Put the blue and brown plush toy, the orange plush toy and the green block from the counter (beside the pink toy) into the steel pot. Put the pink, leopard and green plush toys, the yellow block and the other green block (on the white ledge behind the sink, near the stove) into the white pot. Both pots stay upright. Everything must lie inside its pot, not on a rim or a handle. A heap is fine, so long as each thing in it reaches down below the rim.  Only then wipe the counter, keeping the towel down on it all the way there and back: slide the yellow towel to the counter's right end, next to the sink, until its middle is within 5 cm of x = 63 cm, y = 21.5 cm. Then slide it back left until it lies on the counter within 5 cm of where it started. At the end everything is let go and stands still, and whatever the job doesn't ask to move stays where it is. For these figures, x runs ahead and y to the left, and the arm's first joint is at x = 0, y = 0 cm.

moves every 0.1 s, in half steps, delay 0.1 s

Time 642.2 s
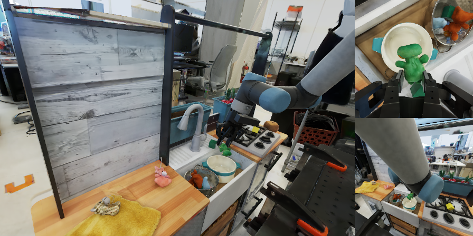C524 R556603403476597496405476482030

R491520482
R501508493
R502508495
R503508496
R503506496
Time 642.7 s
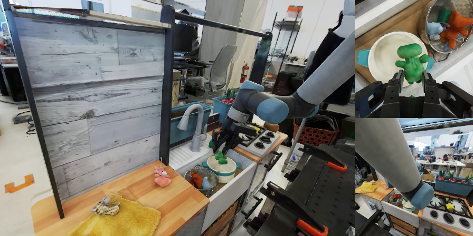C524 R554605401476597496405475483030

R501502497
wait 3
R501510502
R501522502
R501530502
R501528502
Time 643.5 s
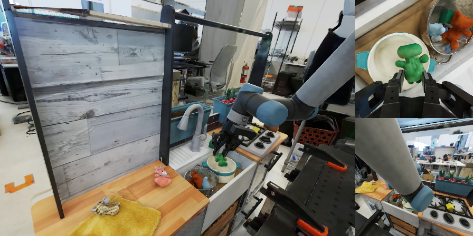C524 R555608401476597495405475483030

R502528504
R502528504
R500528504
R500528504
R500528504
